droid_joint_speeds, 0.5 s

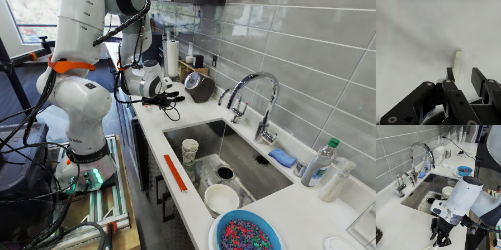R joints 38 23 4 -145 -10 193 1, 384 389 215, 26 33 -91, -77 64 1, 30. Camera 105 -601 774, 35 76 -55, 92 -39 5

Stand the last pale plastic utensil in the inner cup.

[0.06, 0.11, -0.05, 0.08, -0.01, 0.03, 0.01, 0.66]
